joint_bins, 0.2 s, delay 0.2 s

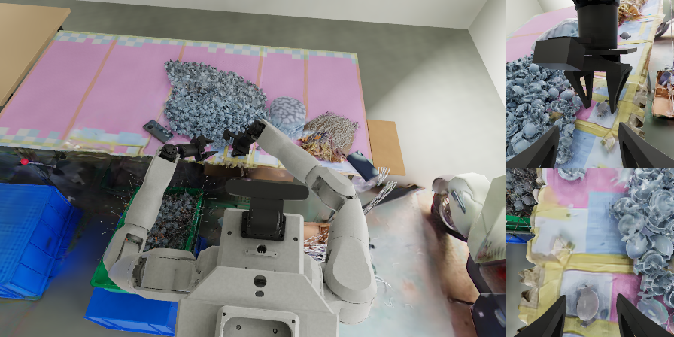R joints -61 -12 74 60 -16 -31 57, 679 153 22, -1 55 -83, 100 2 0, 44. L joints 11 39 -10 -94 12 5 55, 632 234 106, 49 -80 -34, -86 -39 -32, 51. Camera -165 14 1214, 54 3 -84, 9 -100 2

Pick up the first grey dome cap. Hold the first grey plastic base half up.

127 127 127 131 128 125 129 129 128 128 128 128 128 128 128 145
